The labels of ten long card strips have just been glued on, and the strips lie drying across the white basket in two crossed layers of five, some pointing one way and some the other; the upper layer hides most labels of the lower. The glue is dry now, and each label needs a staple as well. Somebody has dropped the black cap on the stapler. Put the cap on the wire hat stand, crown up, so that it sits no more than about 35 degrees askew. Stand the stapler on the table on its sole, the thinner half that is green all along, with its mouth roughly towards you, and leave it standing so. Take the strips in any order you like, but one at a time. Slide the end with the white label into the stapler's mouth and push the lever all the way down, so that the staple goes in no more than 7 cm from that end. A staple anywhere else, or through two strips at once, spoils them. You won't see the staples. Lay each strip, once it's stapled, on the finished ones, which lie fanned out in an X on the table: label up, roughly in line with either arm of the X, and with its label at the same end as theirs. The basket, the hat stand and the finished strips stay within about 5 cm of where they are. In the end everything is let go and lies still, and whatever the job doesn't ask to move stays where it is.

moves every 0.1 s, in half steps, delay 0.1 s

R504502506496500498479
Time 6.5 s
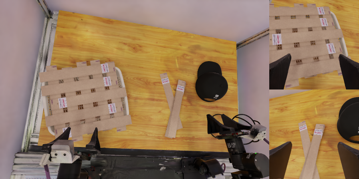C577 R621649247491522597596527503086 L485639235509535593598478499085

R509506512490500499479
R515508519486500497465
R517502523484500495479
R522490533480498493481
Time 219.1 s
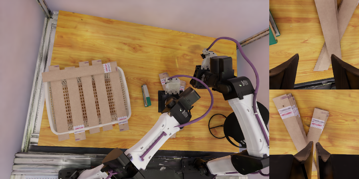C577 R606671287499592539600500503005 L578682256523593527597476500056

L428492508493528510500
L426498504491532511500
L416500505489536513500
L436504500491530511500
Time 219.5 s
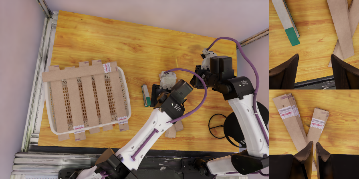C577 R606671286499592539600500503005 L565677261523594525597480486056

L432500504491530511500
L430496504492532508500
L422492507493536510500
L442492503494528506500
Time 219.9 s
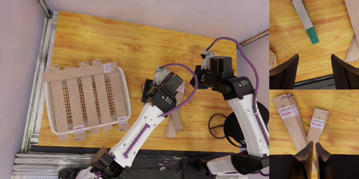C577 R606671286499592538600500503005 L556676263520596522596485476056

L434490508494528506500
L434488510496532504500
L423488515496536504500
L442490509496530502500
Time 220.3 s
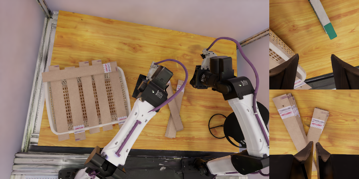C577 R606671286499592539600500503005 L545674266518596519593489465056

L439490512496530502500
L438494508496532504500
L428494510496538504500
L446496507496530502500
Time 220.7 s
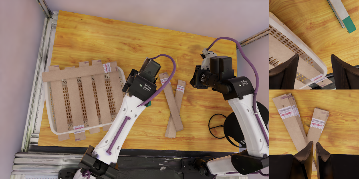C577 R606671286499592539600500503005 L534672270517597518588493454056

L438498510498530500500
L436498510498532500500
L427500512498536502500
L442506503496528500500
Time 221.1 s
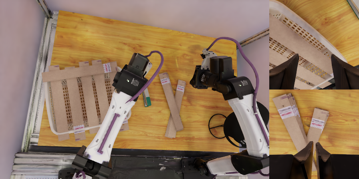C577 R606671286499592539600500503005 L521669274517597518581497441056

L438514504494530502500
L438518504494532502500
L426520504494536502500
L444520499492528500500
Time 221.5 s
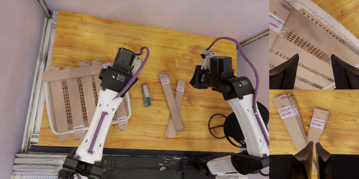C577 R606671286499592539600500503005 L510668278516597519573502432056

L438520500492530500500
L440520502494532500500
L430520504494536500500
L448520499494530498500
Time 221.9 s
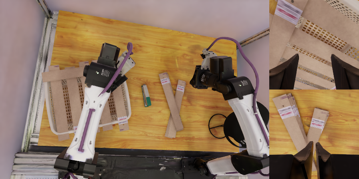C577 R606671286499592539600500503005 L500668280515597519566505425056

L442520501494530498500
L442520503494532496500
L432520506494536496500
L450520503494528496500
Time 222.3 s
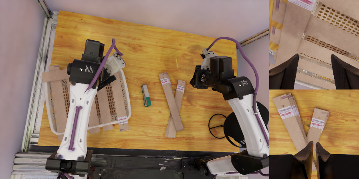C577 R606671286499592539600500503005 L487668282514597518554508416056

L446520509496530496500
L447524513498534494500
L437526518498538494500
L455530515496530492500
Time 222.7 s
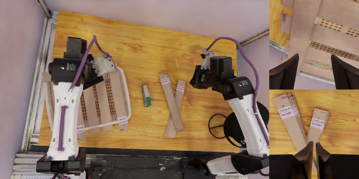C577 R606671286499592539600500503005 L476666284514597520543512411056

L453538515494528494500
L465548512490528493500
L467552514487528491500
L471552514487526491500
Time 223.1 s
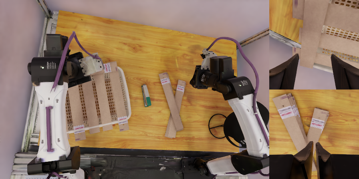C577 R606671286499592539600500503005 L466665287514596522533517407056

L472550508487520491500
L482550503487518489500
L494548502487516489500
L498548504487514487500
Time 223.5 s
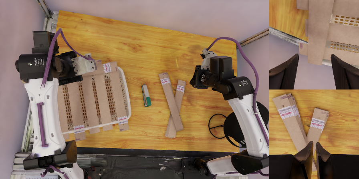C577 R606671286499592539600500503005 L460665289514596522526518405056

L498550502487510487500
L496552502487510487500
L496552500487508487500
L498552502487508487500
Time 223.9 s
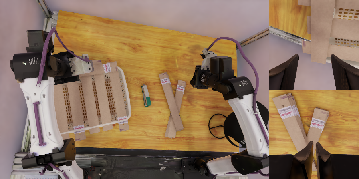C577 R606671286499592539600500503005 L457665289515596522522519404056

L506550502487506487500
L510550501485504487500
L514550499485504487500
L514550499485502487500
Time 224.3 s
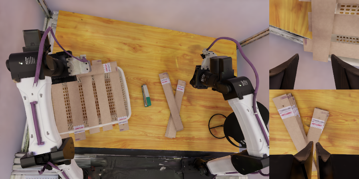C577 R606671286499592539600500503005 L456665290515596522520519404056

L516552497485502487500
L516552497485502487500
L514548497485500487500
L510536497489500491500
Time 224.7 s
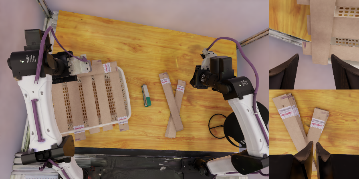C577 R606671286499592539600500503005 L457669290519597518519514403056

L504516498496500494500
L500496498
L500490498
L498490498
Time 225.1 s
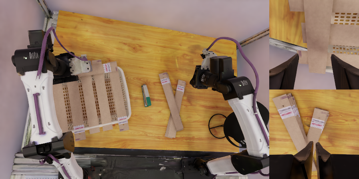C577 R606671286499592539600500503005 L458673290522596515520511403056

L500490498
L500490498
L500490498
L500490500
L498486502
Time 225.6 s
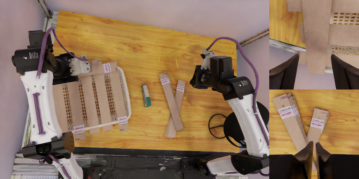C577 R606671286499592539600500503005 L458673289522597514520510403056

L498488504
L498492502
L498498504
hold
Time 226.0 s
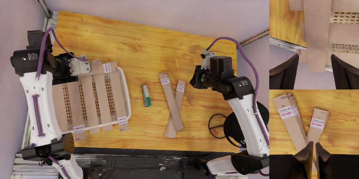C577 R606671286499592539600500503005 L458672289522596516520511403056

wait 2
L496516506494500498500
L496528508490500499500
L496534506488500497500
L498560496480500495500
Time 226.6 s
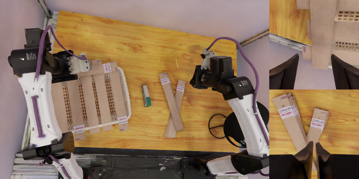C577 R606671286499592539600500503005 L457669292521596519520515403056

L499572488476498495500
L499564490480498495500
L498552494484498497500
L500550492486498497500
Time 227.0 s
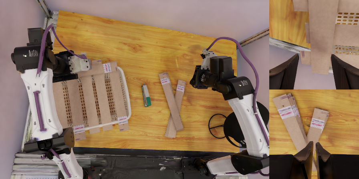C577 R606671286499592539600500503005 L457673292522596515520511403056

L499556488486498497500
L499560486488498497500
L499554486490500497500
L498526496
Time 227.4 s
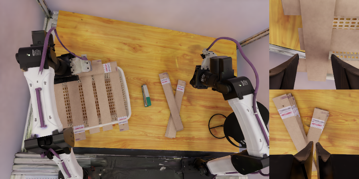C577 R606671286499592539600500503005 L457680290523597509520504402056

hold
L500494502
L502498498
L502500494
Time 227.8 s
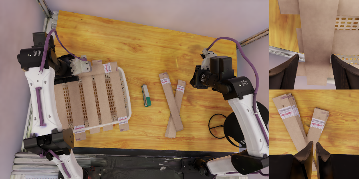C577 R606671286499592539600500503005 L457682290523597510520505402056

L504500494
L502502494
L502500498
hold
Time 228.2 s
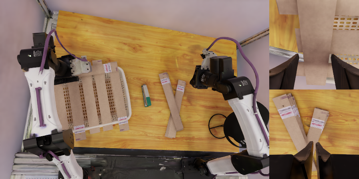C577 R606671286499592539600500503005 L457682290523597509520505402056

hold
hold
L500500500500498500460
L500500500500498500460
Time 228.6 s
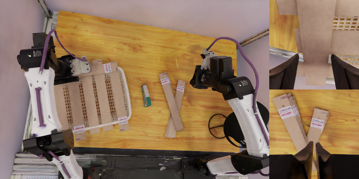C577 R606671286499592539600500503005 L457682290524597509520505402046

L500500500500498500460
L500500500500500500460
L500500500500500500460
L500500500500500500460
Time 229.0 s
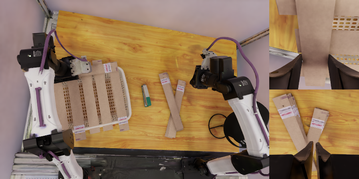C577 R606671286499592539600500503005 L457682290524597509520505402043

L500478500502500502490
L500454500506500502490
L517440485508492504490
L534434468510486503490
L555450445504478502490
L567464444504474504490
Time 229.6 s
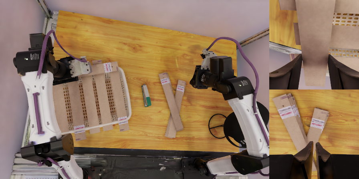C577 R606671286499592539600500503005 L459673284523597513525507403043

L573484452504472504490
L551504475502478506490
L543512477500474506490
L543510475502472506490
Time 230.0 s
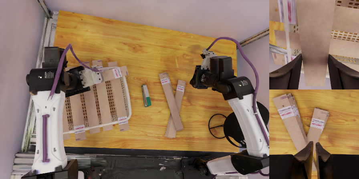C577 R606671286499592539600500503005 L470670276522596515532508406043

L554512457500468506490
L546502469502476506490
L548494473504474506490
L546500471504470506490
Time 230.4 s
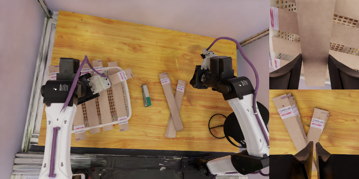C577 R606671286499592539600500503005 L478670268520597517541507409043

L555512455498466506490
L544510467498474506490
L546504471502472506490
L544506467502470506490
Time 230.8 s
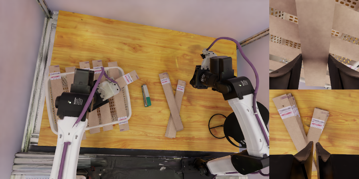C577 R606671286499592539600500503005 L486669261518597518551507414043

L553512453498466506490
L544508467500474506490
L546506469502472506490
L546508467502468506490
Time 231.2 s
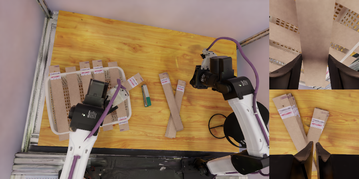C577 R606671286499592539600500503005 L494669253515597519559507419043

L555512455500464506490
L546508469500472506490
L544506469502470506490
L544506465502466506490
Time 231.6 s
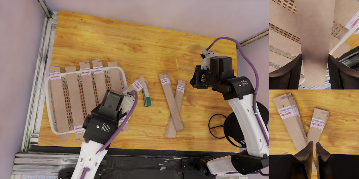C577 R606671286499592539600500503005 L503669245513597520567506426043

L555510453500464508490
L546506465502472506490
L544506465500470506490
L540510460500466508490
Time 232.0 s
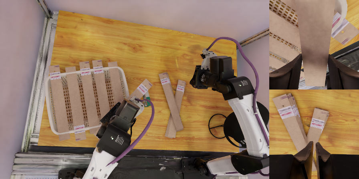C577 R606672286499592539600500503005 L512668237511597521575506434043

L551510447498462508490
L541510455498472508490
L540508458500468508490
L538508458501464510490
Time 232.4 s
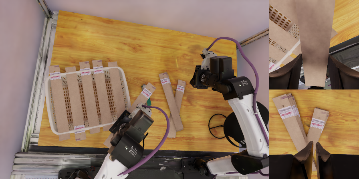C577 R606672286499592539600500503005 L520669230509597521581505441043

L549508449501462510490
L540508462501472510490
R488504493 L542510465502468508490
R477508483498498500500 L546510469505466510490
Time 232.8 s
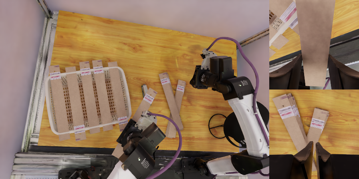C577 R606672286499592538600500503005 L527669220506598520587504451043

R469512478 L560512458505464510490
R473504482 L552512471505472510490
R461502476502496502500 L550518473504468508490
R452500471502496502500 L550524473505466510490
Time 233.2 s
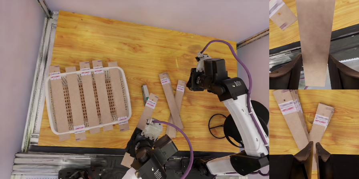C577 R603675283498594535600500505005 L534670213504598519591505460043

R442502461502496502500 L562528464507464510490
R452490471 L552524473507472510490
R452486471506498502500 L550532473506470508490
R454486469506500502500 L549538475508468508490
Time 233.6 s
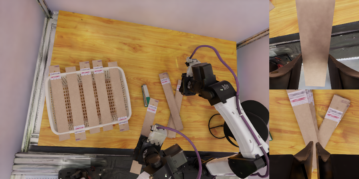C577 R595680278497595531599500510005 L542672205500598518595505470043

R445494459504498502500 L560546468508466508490
R456492467 L553540477508476508490
R452492467504498502500 L555544479508474506490
R452494469506500502500 L557546481510472503490
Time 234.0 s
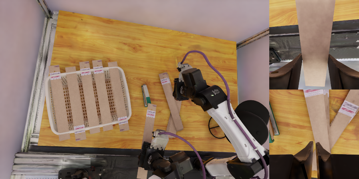C577 R586682271495596529599501514005 L548678197495599516598508482043

R444498461504498502500 L568556470510470501490
R456494469 L559548478510478503490
R450494467504498502500 L559552476510476501490
R450496467504500502500 L561554478510474501490
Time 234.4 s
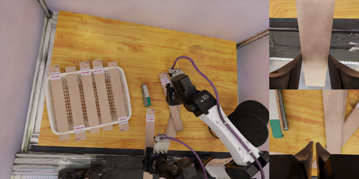C577 R578685265494596527598501518005 L554684191493598516599509492043

R443502459502500500500 L566560470510472499490
R441506455500498500500 L561566474510478501490
R447508459500498500500 L547562483510482501490
R460512468 L538552498510484501490
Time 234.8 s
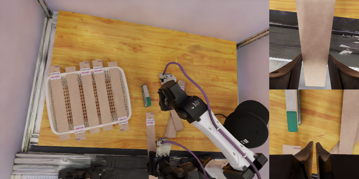C577 R568686259492596527598503521005 L561691186492598516600508503043

R471514476500502496500 L532546502510488501490
R479514483 L526542502508490504490
R483516485500502496500 L520542503508494504490
R487514489 L514542505508496504490
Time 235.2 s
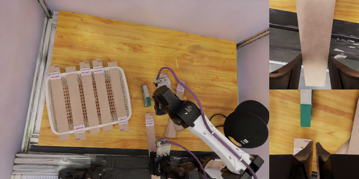C577 R564687256491596526597503522005 L564694186492598516599507508043

R487512491 L512542507508498506490
R487512491500502496500 L506546508508500508490
R487514489 L500552506507500510490
R489514489498500494500 L496554508507500510490
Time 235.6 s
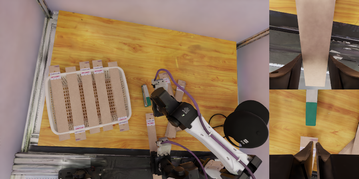C577 R562687254491596525597503522005 L566696186494598516599505509043

R492510492 L494548506507500512490
R496508496 L492544506507500512490
L492538506507500512490
L492536506507500512490
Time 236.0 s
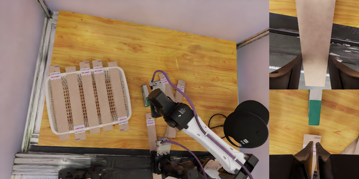C577 R561689253492597524597503523005 L566698186494599516600504509043

L490534507507500512490
L490534507507500512490
L490532507507500512490
L492520506506500508490
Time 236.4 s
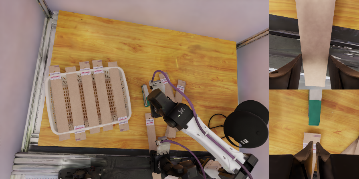C577 R560689253492597524597502523005 L566701187492598516599507509043

R500496502 L496508504506500504490
R500494502
R500494502
hold
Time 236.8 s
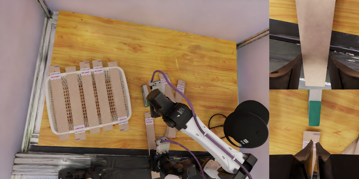C577 R560689253493597525597501522005 L566703187490598519599508509043

hold
hold
hold
hold
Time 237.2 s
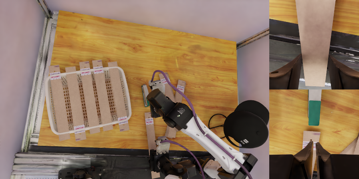C577 R560689253493597525598501522005 L566703187490598520599508509043

R497502518 L497494514
R492502535 L496488528
R492502535 L496488528
R496504534 L496490532
R504504532 L498490532
